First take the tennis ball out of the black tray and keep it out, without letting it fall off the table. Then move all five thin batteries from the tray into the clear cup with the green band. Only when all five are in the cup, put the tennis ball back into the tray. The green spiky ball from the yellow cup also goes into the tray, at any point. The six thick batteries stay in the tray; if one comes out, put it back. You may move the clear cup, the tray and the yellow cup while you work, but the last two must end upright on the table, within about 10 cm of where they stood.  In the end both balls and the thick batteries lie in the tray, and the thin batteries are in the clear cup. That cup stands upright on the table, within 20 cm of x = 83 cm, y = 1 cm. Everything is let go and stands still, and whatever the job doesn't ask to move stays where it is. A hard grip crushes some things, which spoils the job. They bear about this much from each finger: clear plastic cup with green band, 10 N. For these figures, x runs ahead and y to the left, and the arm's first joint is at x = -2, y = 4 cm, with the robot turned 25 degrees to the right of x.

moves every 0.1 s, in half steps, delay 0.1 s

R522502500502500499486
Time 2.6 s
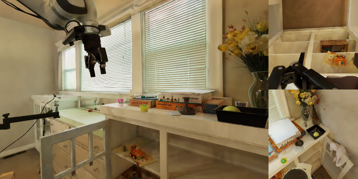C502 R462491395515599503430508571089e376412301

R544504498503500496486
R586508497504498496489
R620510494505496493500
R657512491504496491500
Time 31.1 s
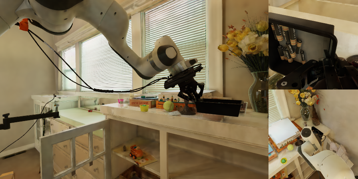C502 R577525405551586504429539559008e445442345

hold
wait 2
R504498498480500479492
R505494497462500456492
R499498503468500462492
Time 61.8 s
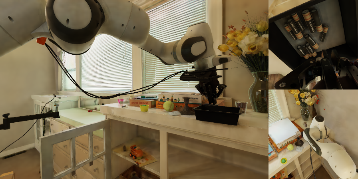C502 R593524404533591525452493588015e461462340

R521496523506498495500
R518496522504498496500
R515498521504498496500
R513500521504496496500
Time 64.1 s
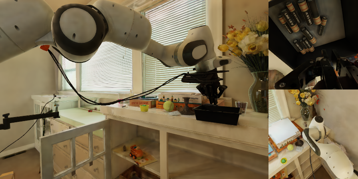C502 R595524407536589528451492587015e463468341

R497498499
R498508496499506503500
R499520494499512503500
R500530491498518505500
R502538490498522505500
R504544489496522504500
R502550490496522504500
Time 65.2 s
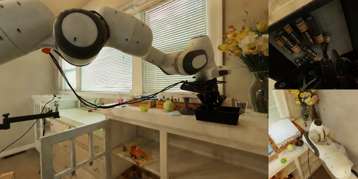C502 R594536406533591524461490592015e463471342

R502526495494508501500
R504520496494506501500
R505510497495506498500
R505508497495506498500e501514506
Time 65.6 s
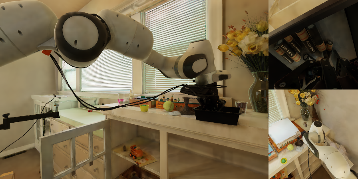C502 R593539405532592524462490592015e463472342

R505508497495506498500
R505508497495506498500
R505508497495506498500
R505508497495506498500
R505508497495506498500
R505508497496504500500
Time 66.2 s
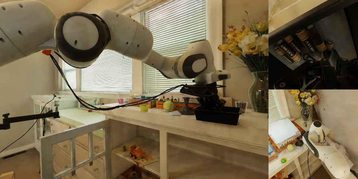C502 R593539405532592522463491592015e463472342

R505508497497502499485
R503508496498502501485
R498508496499500503488
R496508497499500503491
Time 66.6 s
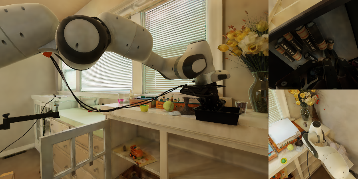C502 R595539405534592521464492593009e463473343

R495508498499500503491
R494508496499500503491
R494508496
R494508496
R494508496
R494508496
R494508496
R494508496
R494508496
R494508496
R494508496
R494508496
R494508496
R494508496
R490486494
R488462490
R478422487499496503491
R468382485497494504491
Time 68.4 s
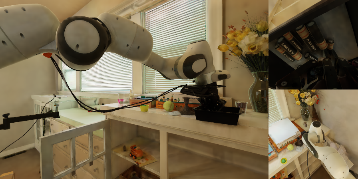C502 R595538405534592521464492593009e463472342

R445368496494476505491
R421372508490462507491
R406402522487448509491
R399430535487440509491
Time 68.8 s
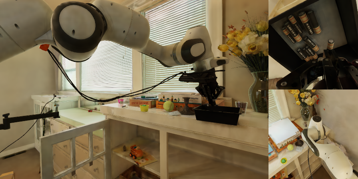C502 R590521406531593521454496589009e461465342

R393448545487436509491
R390456548486434507491
R375458567486442507491
R359458584486448507491
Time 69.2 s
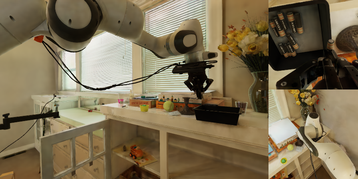C502 R578517414522595522431499572009e457458344

R343460601490462507491
R336464611492474506491
R336468609494480505491
R336470605496486504491
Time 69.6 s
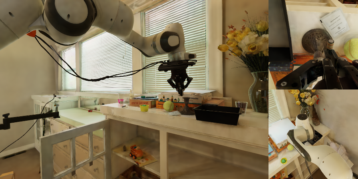C502 R558514433516597520421501562009e450452349

R339470603497488504491
R344470603497490504491
R346470604498490501491
R349470605498490501491
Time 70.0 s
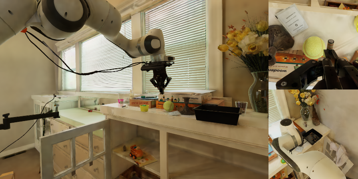C502 R537513451514597519418500558009e442447354

R350470607498490501491
R352468606496490502491
R352470606497490504491
R355468608499490503491
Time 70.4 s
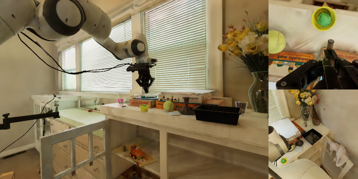C502 R512511471512598518416501554009e435447362

R367472609501488502491
R375480608503486501491
R392484597504486500491
R406488585504486500491
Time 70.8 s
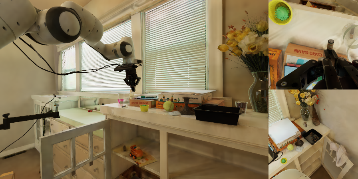C502 R495510485512598519413501550009e430450368

R425486569504488500491
R438484556504490500491
R455482540504492500491
R465482529504492500491
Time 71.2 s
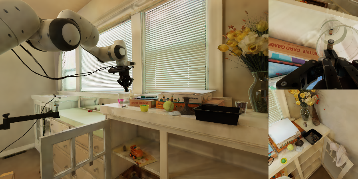C502 R486511495512597520411501546009e427454372

R475480517503494501491
R483478511504494503491
R486478507
R485478505
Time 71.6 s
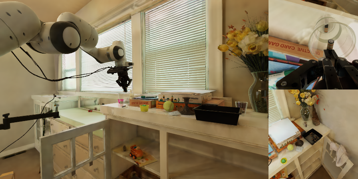C502 R484511496513597521411502546009e426455374

R484480504
R484480504
R487482500
R492486497
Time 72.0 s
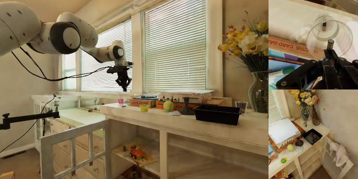C502 R483510497512597522411500545009e426455374

R497492495
R499494494
R499498494
R497498495
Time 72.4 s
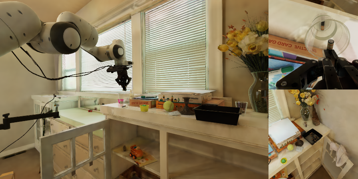C502 R483509497511597523410500544009e426455373

R496500497
R496500497
R496502497
R496502497
R498502496
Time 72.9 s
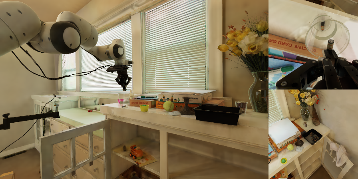C502 R483509497511597522410500543009e426454373

hold
hold
hold
hold
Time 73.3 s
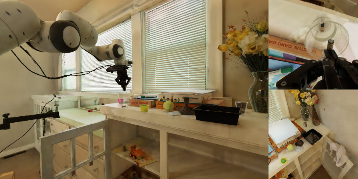C502 R482509496510597522410500543009e426454373

hold
R502500504
R502500504
R502500504
R502500504
R502518504500502500491
R502536504498502501491
R502556504495502503491
R504570504495502503491
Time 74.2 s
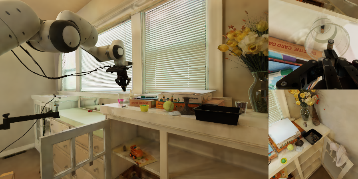C502 R482513496510597520410500543009e426455373

R505574506495502503491
R506572508
R507556510498502501491
R507542510e504536516
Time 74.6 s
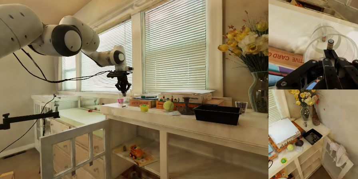C502 R482522495508598518410500543009e427457374

R507524510
R505514511e502526513
R504508509
R503506510
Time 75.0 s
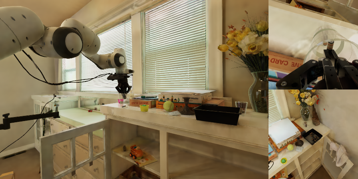C502 R482524495508598517410500543009e427459375

R504506509500502500514e499522512
R504506509500502500506e499522512
R503506510500502500506
R498504510
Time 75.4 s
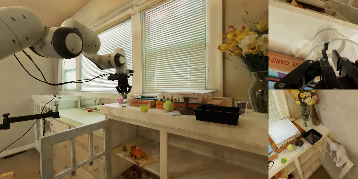C502 R483525495509598517410500544015e427459375

R496502509
R496502504
hold
R500498496
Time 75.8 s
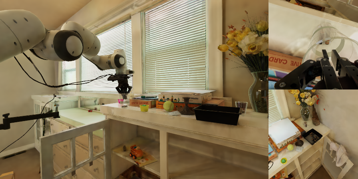C502 R483525497509598518410500544015e427461376

R500498496
R500498496
hold
hold
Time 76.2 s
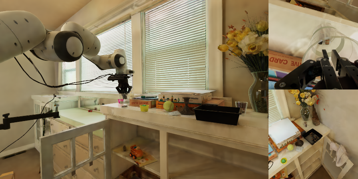C502 R483525497508598517410500544015e427461376

hold
R500478500502500499500
R501456502505500497500
R503418505509500496500
R501386506513500494500
R521382485513502494500
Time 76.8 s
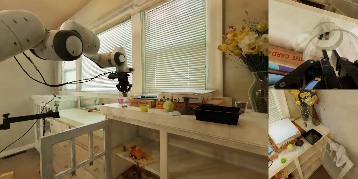C502 R484517498510597521410500544015e427459375

R538392461511504495500
R573434419505510497500
R598474384500514500500
R613502365498514501500
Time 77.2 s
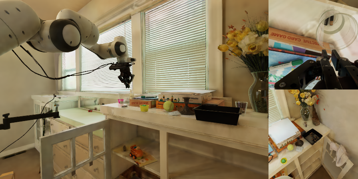C502 R493503492514596525413500549015e428452370

R616514357498512501500
R609516356498510501500
R604514359497510499500
R600510360499508498500
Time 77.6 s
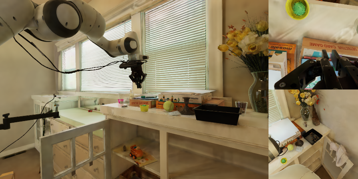C502 R515505472515596521418500558015e434445361

R597508364498508496500
R599508367499506494485
R602508368499504494485
R604508372498502492488
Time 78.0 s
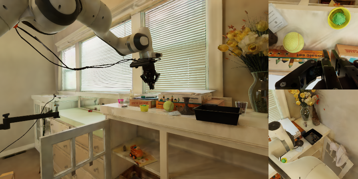C502 R533507451518597518423502564003e438441353

R604510374497500490500
R607510375498498487500
R607510379497498486500
R610510380496496484500
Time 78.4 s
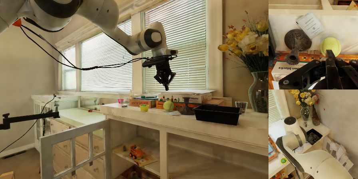C502 R552508431523596515426507566000e442441347

R613510381496494482500
R616512384496492482500
R621516385495492480500
R627518387494492479500
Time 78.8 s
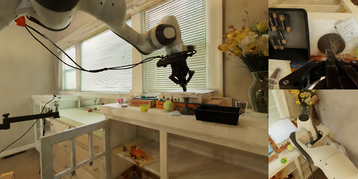C502 R569509412530595513427514567000e447442342

R630516390494492479500
R630516397492492479500
R627518405492492479500
R613530427493492481500
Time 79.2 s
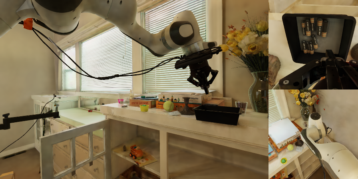C502 R587511394537592510428522566000e453447338

R603544446496492482500
R580552473496492487500
R564554490496492488500
R547544501497494490500
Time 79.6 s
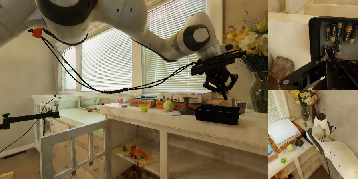C502 R597519386540591508429526565000e459456337

R538532504497494490500
R530514501498494492500
R523502497498494492500
R520496495498494492500
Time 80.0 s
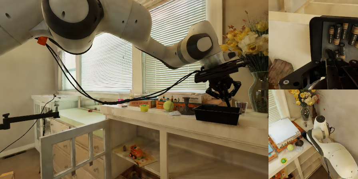C502 R600523388541591509429526565000e461461338

R517496494496494493500
R517496494496494493500
R514498493497494495500
R513500494497496495500
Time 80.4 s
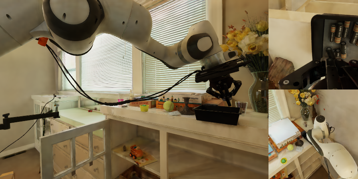C502 R601522387543590509428528564000e462462338

R509502496
R504502500
hold
R497500504
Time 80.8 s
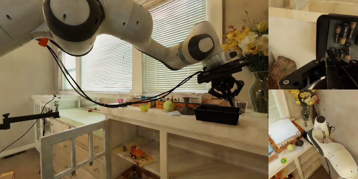C502 R602523387544589508428530563000e462462338

hold
hold
hold
hold
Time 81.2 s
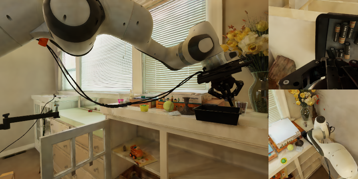C502 R602523387544589509428530563000e462463338

R497516499
R495532498500500504500
R495548498498500505500
R494560496499500507500
R492560497497498508500
R492554497498498505500
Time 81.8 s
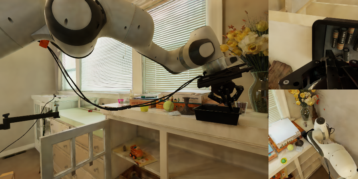C502 R601530386541591508427528562000e463465338

R495542498498500505500
R495532498
R496522500
R497516499
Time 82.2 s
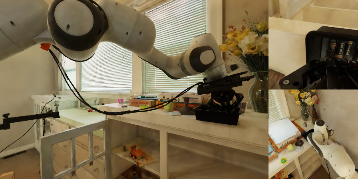C502 R600536386539592507426527562000e464467338

R498510501
R498508501
R498508501
R498508501
R497508499
R497508499
R497506499499500503524
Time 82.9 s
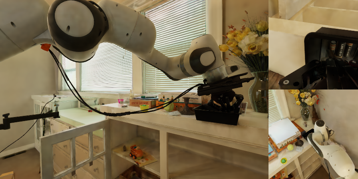C502 R600536386540592507426527562000e464467338

R496506500499500503524
R496508500499500503521
R496510500499500503513
R495510498
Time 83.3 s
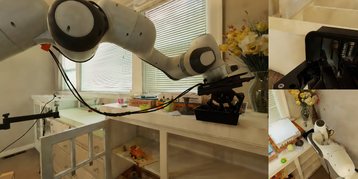C502 R601536386540591507426527562024e464468338

R495508498
hold
R497494499
R497494499
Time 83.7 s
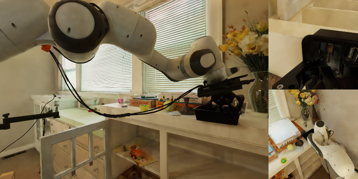C502 R600538386539592507426527562025e464468338

R497494499
R497494499
R497494499
R497498499
R495504498
R495506498
R495510498499500503500
R495510498
R495510498
R495510498
R495510498
R495510498499500503475
R495510498499500503475
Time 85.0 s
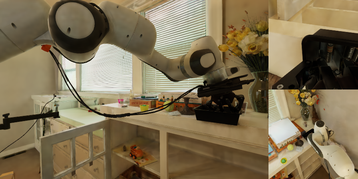C502 R600538386539592507426526562022e464468338

R495510498499500503478
R499508498500500500488
R499506498500500500491
R499506498500500500491
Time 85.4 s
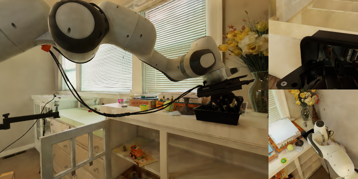C502 R599538386538592507426526562009e463466338

R499506498500500500491
R499506498
R499506498
R499506498
R499506498
R499506498
R499506498
R499506498
R499506498
R499506498
R499506498
R499506498
R499506498
R494486501
R487464502
R474428506
R462390510
R434370538505500506491
R405368561508498512491
R380392591512498519491
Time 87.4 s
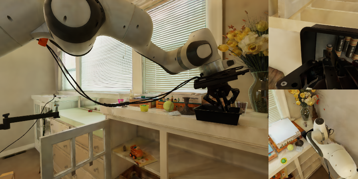C502 R594526390535593508424524561009e460460339

R367416609515500521491
R364438617515500521491
R365448619515500521491
R368454616512500519491
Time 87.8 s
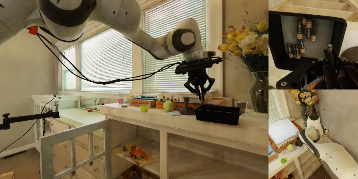C502 R572518410522596516420509559009e453449342

R370454615510502515491
R371456614505502511491
R371456614504502509491
R371458614503500505491
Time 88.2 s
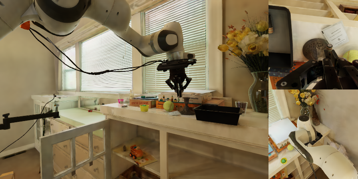C502 R552515429514597518418501557009e447445346

R373460613
R374462610500500500491
R378462608497500499491
R381462607
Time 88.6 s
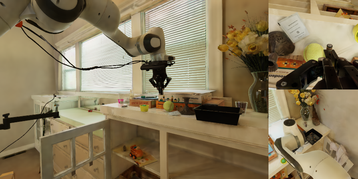C502 R534513446510598519416498554009e441442351

R384462607496500497491
R387462610
R391462613498500496491
R397462616499500494491
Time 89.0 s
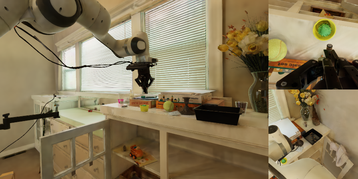C502 R513511463508598517414498552009e435442357

R401466624501498493491
R410474624504498491491
R418478622507496492491
R433482607507496492491
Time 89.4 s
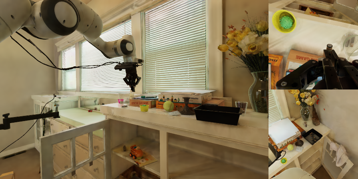C502 R494510480508598517412499547009e429445364

R446482597509496491491
R462482580509498491491
R473480567510500493491
R487478554508502494491
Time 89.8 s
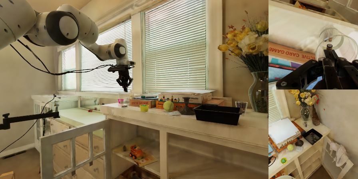C502 R483511492508598519409499542009e426450370

R496476545508504494491
R505476531507504492491
R510476524505506493491
R512474519505506493491
